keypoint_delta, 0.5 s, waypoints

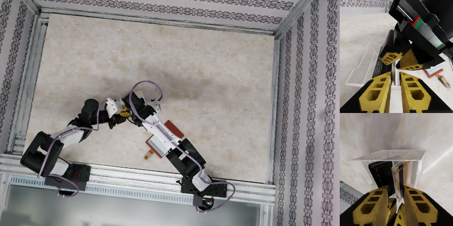R -158 1389 265, -28 92 27, 28 34 -90, 24. L -191 1379 250, 87 43 24, 36 -24 -90, 13. Camera 1451, 0 98 18, 100 0 0

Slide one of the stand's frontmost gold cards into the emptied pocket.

R499497501502502497499499505 L499503498500502491498506499
